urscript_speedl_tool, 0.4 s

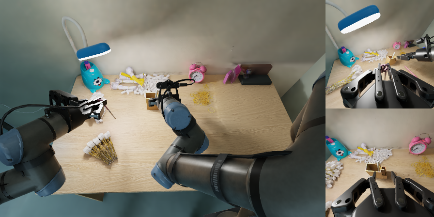R 2 640 470, -15 68 72, 99 9 13, 50. L -228 528 372, 42 46 78, 90 -11 -43, 22. Camera 775, 1 84 54, 100 -1 0

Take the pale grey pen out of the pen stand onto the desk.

speedl(in_tool([0.043, -0.034, -0.004, 0.04, 0.46, -0.03]), a=5) # right
rq_move(110) # right
speedl(in_tool([0.000, 0.000, 0.000, 0.00, 0.00, 0.00]), a=5) # left
rq_move(255) # left
